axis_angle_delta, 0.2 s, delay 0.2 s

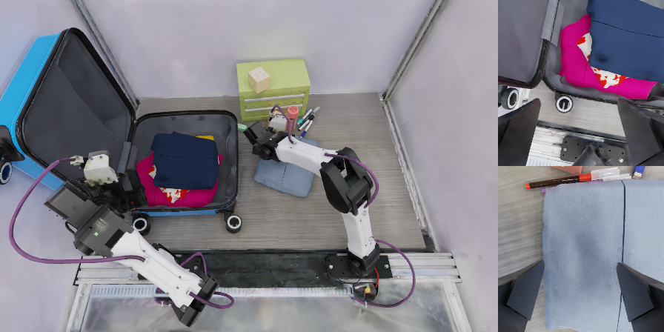R 415 -52 73, 69 -22 -69, -28 -96 3, 87. L 148 366 304, 83 16 -53, 19 -98 0, 88. Camera -154 9 951, 50 3 -87, 0 -100 -4

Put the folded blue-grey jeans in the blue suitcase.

right position: 0.1 0.1 -5.1; rotation: 0.28 -0.82 -0.50 1.4; gripper: 8.8
left position: 0.0 0.0 0.0; gripper: 8.8
